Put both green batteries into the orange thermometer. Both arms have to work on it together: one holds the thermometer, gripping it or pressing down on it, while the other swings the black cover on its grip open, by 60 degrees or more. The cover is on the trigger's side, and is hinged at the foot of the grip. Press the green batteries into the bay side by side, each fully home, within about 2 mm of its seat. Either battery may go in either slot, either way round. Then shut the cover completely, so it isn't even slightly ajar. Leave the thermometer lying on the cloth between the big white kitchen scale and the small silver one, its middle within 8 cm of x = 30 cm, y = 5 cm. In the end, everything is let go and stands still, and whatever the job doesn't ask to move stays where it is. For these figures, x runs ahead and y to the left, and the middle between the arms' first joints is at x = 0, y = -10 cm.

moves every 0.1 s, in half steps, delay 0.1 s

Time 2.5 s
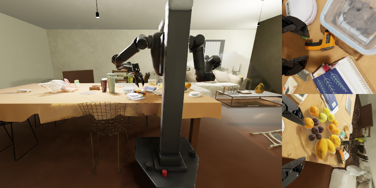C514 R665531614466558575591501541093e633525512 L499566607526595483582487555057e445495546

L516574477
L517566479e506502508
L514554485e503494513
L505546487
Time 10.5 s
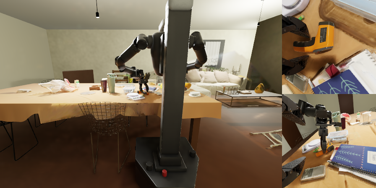C514 R554537613413545478548587488093e650491570 L512582600525595480586488549056e449498549

L500502498500500500460
L500502498500500500460
L500500500500500500465
L500500500500500500465
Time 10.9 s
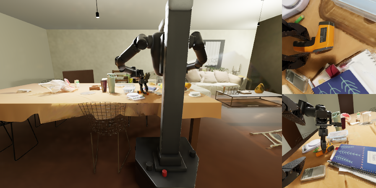C514 R554537613413545478548587488093e650491570 L512583600525595480586488549037e449498549

L500500500500500500465
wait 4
L501462502
L503422505502502499490
L508408516520514494490
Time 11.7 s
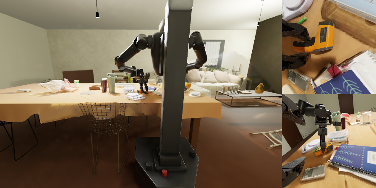C514 R554537613413545478548587488093e650491570 L512576599525594479586488549037e447495548

L509414521535524492490
L514430520547536491490e454448479
L514442520558542491490e453448472
L514452518560546498490
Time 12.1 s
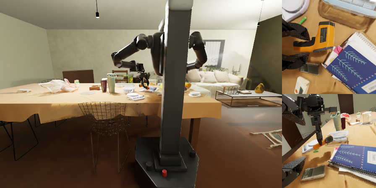C514 R554537613413545478548587488093e650491570 L515562604529596505593470520037e440488544

L517458516559544502490
L522464518561544504490
L522470518560542508490
L527476515558542514490
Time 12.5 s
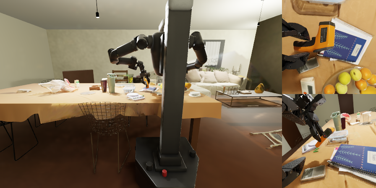C514 R554537613413545478548587488093e650491570 L518555610532587537594475477037e434482538

L527482515559538518490
L530490511558534522490
L534498506557534526490e508532473
L536502505557530530490e518548476
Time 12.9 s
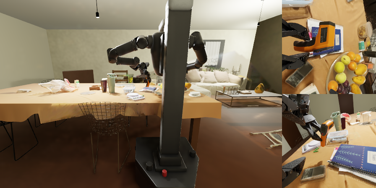C514 R554537613413545478548587488093e650491570 L523552616531568566585511449037e434484533

L536506503556526532490
L536512503555522536490
L533518500554518540490
L532524497551512543490
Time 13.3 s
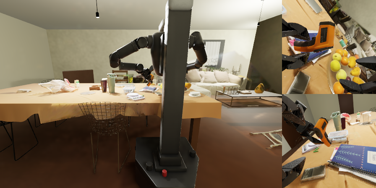C514 R554537613413545478548587488093e650491570 L528551619527542587568556452037e440495531

L530526497553508546490
L531522499553506546490
L529524499552502550490e571568503
L519518496528500529490e546544497
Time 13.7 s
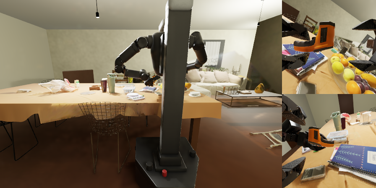C514 R554537613413545478548587488093e650491570 L533553621521511597540590481037e449506532

L510516492504500507490
hold
L499498504
L500496502
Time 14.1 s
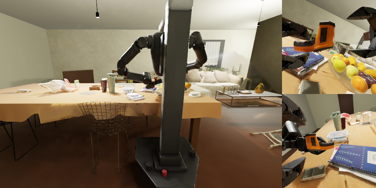C514 R554537613413545478548587488093e650491570 L534556619520511597537591482037e453510531

L500496502
L501496502
hold
hold
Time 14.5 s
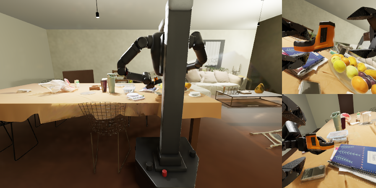C514 R554537613413545478548587488093e649492570 L534556620520510597537591483037e453510531

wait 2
R475516494
R449530488500502502500
R441530482
R446526483499500504500
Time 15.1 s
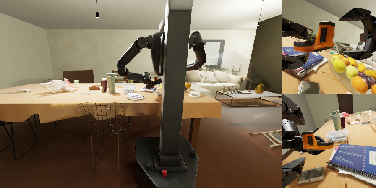C514 R546542612413544479547587488093e647494570 L534556620520510597537591483037e453510531

R455518489
R461516491
R481508495
R492502498
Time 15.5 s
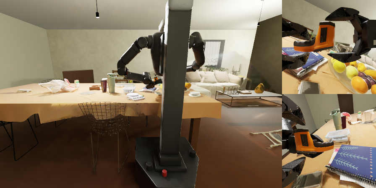C514 R539545610412543478546588488093e643498569 L534556620520510597537591483037e453510531

hold
hold
R500498502500502502460
R500498502500502502460
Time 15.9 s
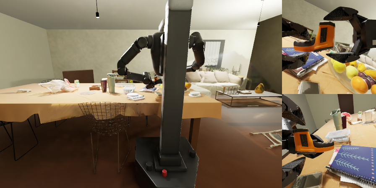C514 R539545610412543479546588488088e643498569 L534556620520510597537591483037e453510531

R500500500500500500460
R500498500500500500460
R500500500500500500460
R500500500500500500460
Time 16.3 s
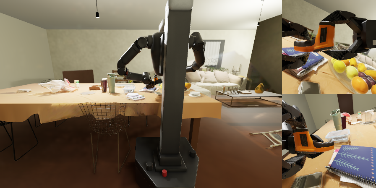C514 R539545610412543479546588487073e643498569 L534556620520510597537591483037e453510531

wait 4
L500500500500500498514
L500500500500500498513
L498500500500500500511
L496502499500500502505
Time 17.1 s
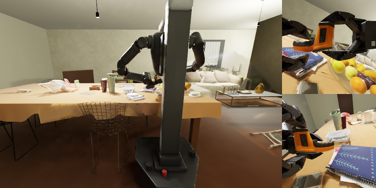C514 R539545610412543479546588487073e643498569 L534555620521510597538591483047e453510531

hold
L498504500
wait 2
L496496483
R500500498 L491492467
R510502484505498495490 L502488449492506500500
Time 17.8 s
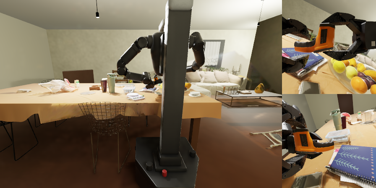C514 R539545610412543479546588488073e644498568 L533554617521510597537591483048e451508531

R519508472510498492490 L512488441485512503500
R529512458517498488490 L524484436469526509500
R533516446520498484490 L530486433455536514500
R535512441520496486490 L530470445455544516500
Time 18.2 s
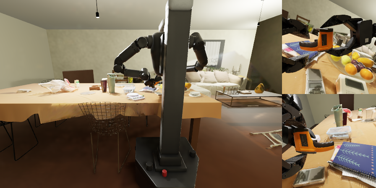C514 R544547603417553483554584498073e652498562 L537554604535533588526586457048e443499531

R534514442520496486490 L532468454455550518500
R530512454517496488490 L525466473451558523500e449394531
R524510459513496489490 L526466486447566524500e464404537
R516506477508498494490 L520468511446568526500e492430560
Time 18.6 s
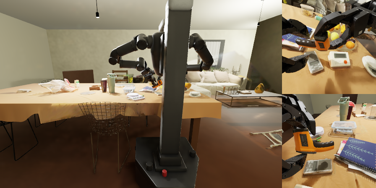C514 R550550593422562488561578509073e661498554 L545552593556567548490563423048e435484539

R509504488505500497490 L518468535446568528500e524464590
R505500497 L520490546469540517500e535500578
L528508546492514506500e535522552
L528526519
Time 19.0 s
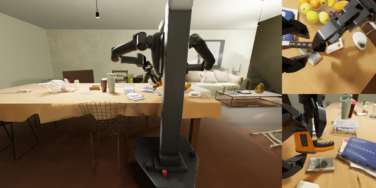C514 R551550591423563489562577511073e663498551 L549552598556582514461541418048e438479549

L523528506
L512518501
L504506499
hold
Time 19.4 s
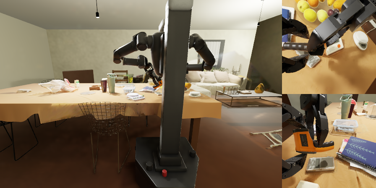C514 R551550591423563490562577511073e663498551 L552555598556582514460541418048e441482552

hold
L500500498502500500476
L499502496502502500476
L499502494500502500481
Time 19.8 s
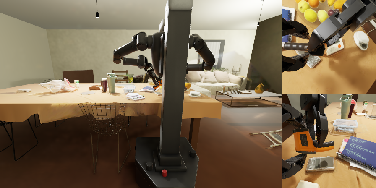C514 R551550591423563490562577511073e663497551 L552555598556582514460541418032e441482552

L498500500500500500492
L500500500500500500494
L500500500500500500494
L496494499499502496494
L492490500498502493504
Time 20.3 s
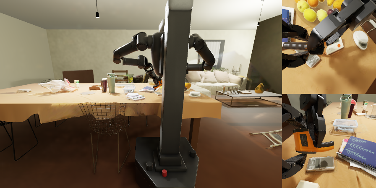C514 R551550591423563489562577511073e663497551 L551555598557581513460542419031e440481551

L477478501493506488500
R501504502 L468470503490510481500
R501504502 L453466509490512475500
L441466515488512472500
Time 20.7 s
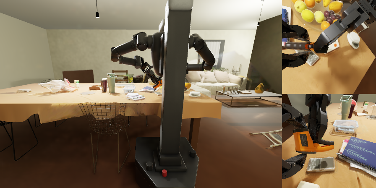C514 R551550591423563489562578511073e663498551 L546550597568573503459542419030e436477547

L435476523486512472500
L433486529486512472500
L434500536486512472500
L435510540486512472500
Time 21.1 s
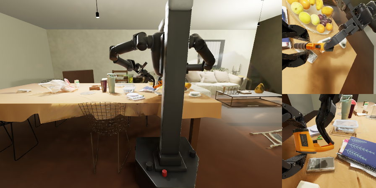C514 R551550591423563489562578511073e663498551 L534545601582556488459542419030e437479547

L440522545486512474500
L445532549486512474500e593592559
L470526532491506486500e565566536
L494516517
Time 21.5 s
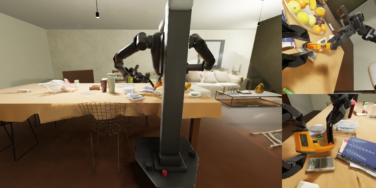C514 R551551592424564490563577511074e663498551 L524549607588540476459541419030e447489554

R497494495 L499500506
R497494495 L499498504
R497496495 L501498504
R497496495
R497496495
R497496497
R497498497
R497498497
R497498497
R497498497 L500500500500500500514
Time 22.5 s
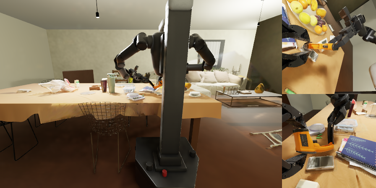C514 R552551592424564490563577511074e663497551 L524549608588540476459541419030e449492555

L500500500500500500509
L500500500500500500506
R507506506
R505506505
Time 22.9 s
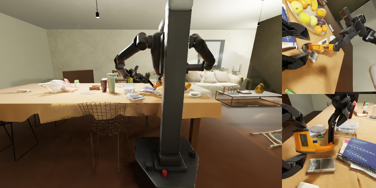C514 R550550591423563489562578511074e663498551 L524549608589540476460541418038e449492555

R505506505
R503504503 L468488505
L436474511
L426486499508502510500
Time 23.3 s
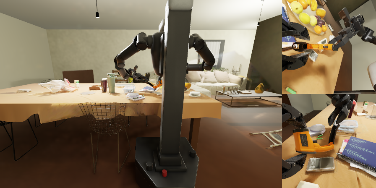C514 R551550591423563490562577511073e663498551 L518546609589539475459541418038e447490554

L437500481514508518500
L456512459523518532500
L471524448530526546500
L483526442531532549500
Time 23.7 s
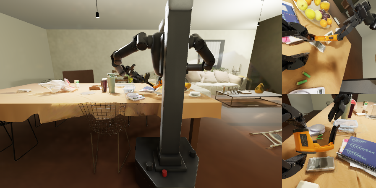C514 R551550591423563490562577511073e663498551 L508550602573563475441541430038e440483550

L489530442530536548500e468466463
L495540445527538550500e483486475
L500548449525538549500
L503562453521540548500
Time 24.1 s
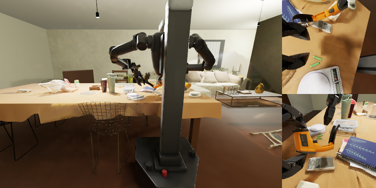C514 R551550591423563490562577511073e663498551 L504560592537590476413524456038e436478546

L504574456515542547500
L511588464510532535500
L513598470505522524500
L505562479499512512500
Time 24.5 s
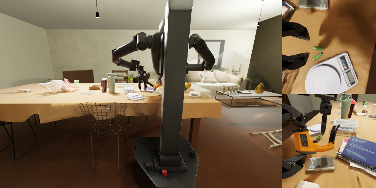C514 R551550591423563490562577511073e663498551 L504577587505598481402501479038e439483549

L503520486e509520498
Le501508494
hold
hold
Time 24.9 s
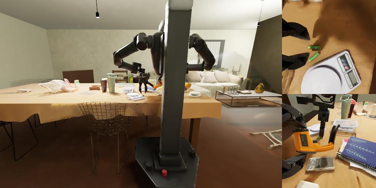C514 R551550591423563490562577511073e663498551 L505580585504598480402500480038e442487550

hold
L499504498500500500483
L499508498500500500483
L499510496500502500487
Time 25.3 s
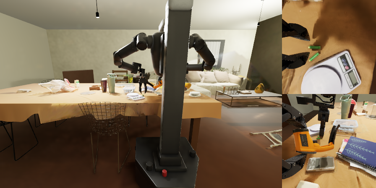C514 R551550591423563490562577511073e663498551 L505580585504598480402500480026e442487550

L499508496500502500495
L499508494
L499510496
L499510496
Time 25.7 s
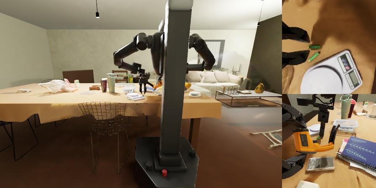C514 R551550591423563490562577511074e663498551 L505582585504598480402500481022e442487550

L499510496
L499508496
L501508496
L500510498
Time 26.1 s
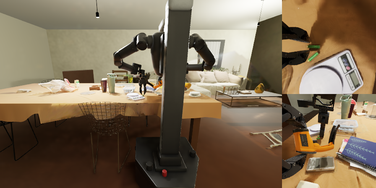C514 R551550591423563490562577511074e663498551 L504583585504598480402500481022e442488550

L501510496
L499510496
L501510496
L500500500
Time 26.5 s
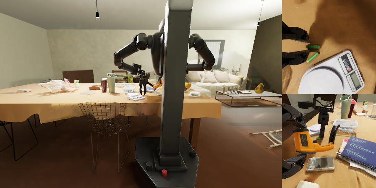C514 R551550591423563490562577511074e663498551 L505584585504598480402500481022e443488550

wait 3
L500498500
L500496500
L500496500
hold
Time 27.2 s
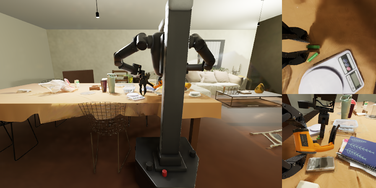C514 R551550591423563490562577511074e663498551 L505584585504598480402500481022e443488550

hold
hold
L500498500500500500479
L500498500500500500479
L500500500500500500486
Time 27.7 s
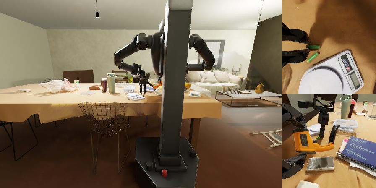C514 R551550591423563490562577511074e663498551 L505584585504598480402500481009e442488550

L500500500500500500492
L500500500500500500492
L500500500500500500492
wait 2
L505456503503494497492
L513412505505486495492
L527396517513470487492
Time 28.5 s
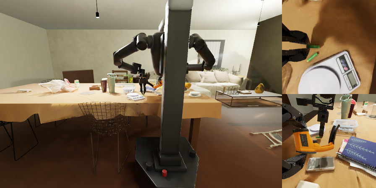C514 R551550591423563490562577511074e663498551 L506576585506598481403501476009e440485547

L540400522517456481492
L552416525516448477492
L567428530517446473492
L570452533512444468492e491504469
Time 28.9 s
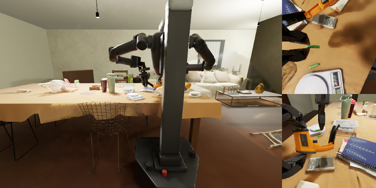C514 R551550591423563490562577511074e663498551 L516558592526597499420521443010e434479540

L574470536508446465492e502522476
L570494542504450468492
L570508544504456468492
L557524538501472478492
